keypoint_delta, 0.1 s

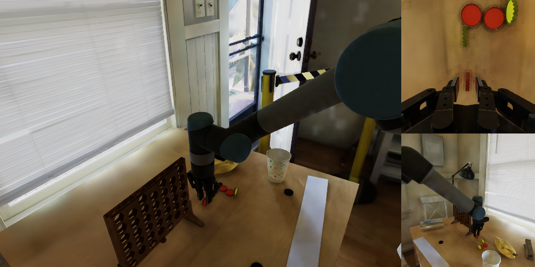R -21 594 650, 0 100 0, 80 0 -61, 26. Camera 633, -3 47 88, 100 6 0

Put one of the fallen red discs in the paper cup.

R500505500504500497496500503
